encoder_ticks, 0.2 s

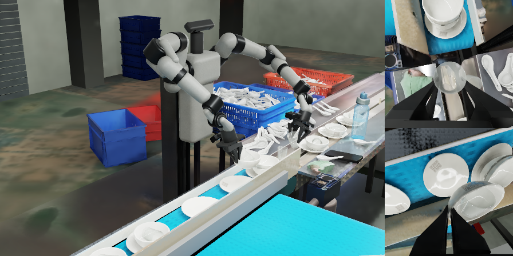R joints -88 66 -106 -103 -44 -24 -23, 404 -239 135, 26 17 -95, 26 94 23, 5. L joints -48 61 -58 -101 9 3 -65, 463 159 112, -11 -46 -88, -97 25 -1, 45. Torso joints 709. Base. Camera 1206 -1576 835, -57 75 -34, 80 61 0
1052,2802,842,881,1547,1776,1789,5,1504,2739,1388,898,2152,2085,1312,45,709,0,0,2048

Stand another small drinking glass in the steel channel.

1063,2753,863,905,1506,1730,1814,0,1546,2764,1422,946,2214,2021,1320,43,709,0,0,2048
